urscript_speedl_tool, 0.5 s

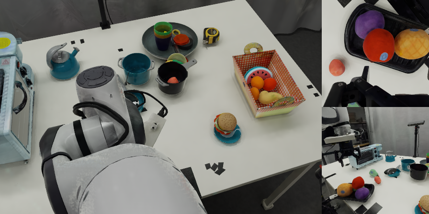R -98 733 320, 6 100 -5, -41 -2 -91, 88. Camera 926, 0 82 57, 100 0 0

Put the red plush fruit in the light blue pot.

speedl(in_tool([0.021, -0.020, 0.026, 0.00, -0.08, -0.22]), a=5)
rq_move(0)
